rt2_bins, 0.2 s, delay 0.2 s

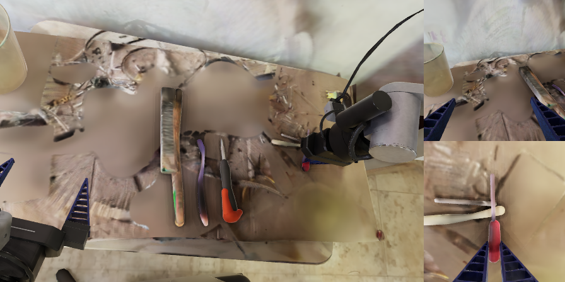R 306 -224 17, 8 -2 -100, -22 -98 0, 16. L 241 314 203, 92 -27 -28, -29 -96 -2, 103. Camera 137 198 694, 30 -25 -92, -7 -97 24

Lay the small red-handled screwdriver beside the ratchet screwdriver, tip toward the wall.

0 128 128 140 128 128 128 255 128 128 128 128 128 128 0
